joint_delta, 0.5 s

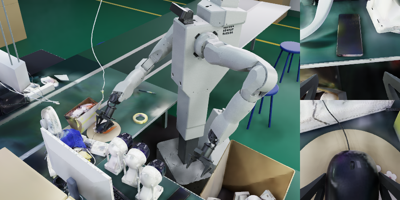R joints -31 -24 54 82 -48 -40 -14, 671 20 36, 60 37 -71, 53 -85 0, 70. L joints -1 104 -68 -118 105 -40 -27, 292 609 92, 71 37 -60, 46 -89 0, 89. Camera 888 1561 1298, -28 -78 -56, -94 34 0

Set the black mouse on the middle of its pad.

R499501509487498514504459 L500500500500500499500501
